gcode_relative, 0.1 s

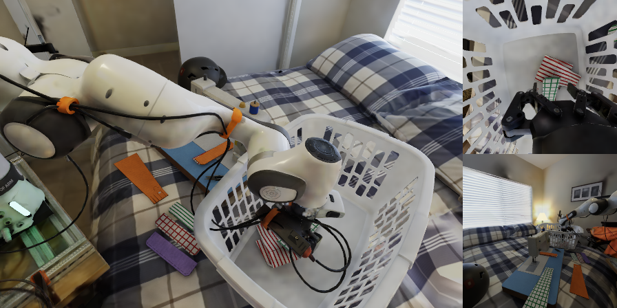R 447 -638 85, -2 -1 -100, 15 99 -2, 76. Camera 91 -713 732, 55 45 -70, 65 -76 2

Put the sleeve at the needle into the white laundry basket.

G91 G1 X0.5 Y0.2 Z0.4 A0.3 B-0.1 C0.2 S77.7
